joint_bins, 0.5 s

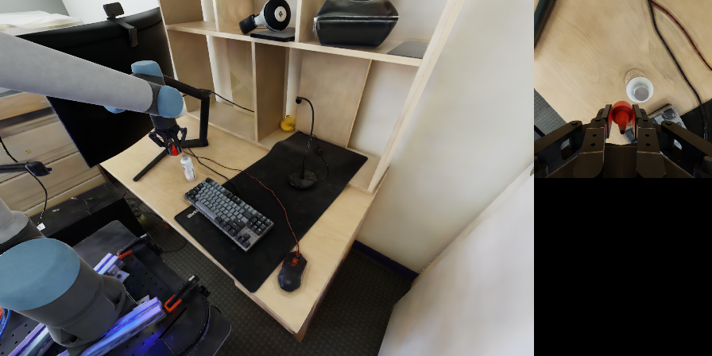R joints -168 -82 113 -121 -90 -39, 456 235 164, 0 0 -100, 78 -62 0, 23. Camera 101 -463 630, 61 44 -66, 59 -81 0

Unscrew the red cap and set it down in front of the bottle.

139 140 173 71 128 139 1
